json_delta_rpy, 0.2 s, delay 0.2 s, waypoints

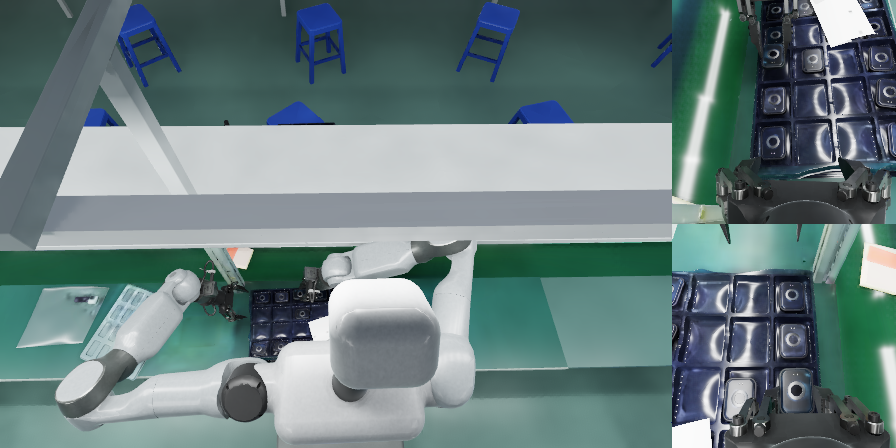R 362 139 115, 6 43 -90, 100 3 8, 39. L 318 325 148, 9 -51 -86, -100 -1 -10, 89. Camera -95 41 1456, 49 -3 -87, -3 -100 1

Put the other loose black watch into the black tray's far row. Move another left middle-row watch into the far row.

{"right": {"position": {"x": 0.5, "y": -0.4, "z": -20.4}, "rotation": {"roll": 0.4, "pitch": 0.4, "yaw": 0.4}, "grip": 0.29}, "left": {"position": {"x": -0.5, "y": -0.6, "z": 0.4}, "rotation": {"roll": 0.0, "pitch": 0.1, "yaw": 0.1}, "grip": 1.00}}
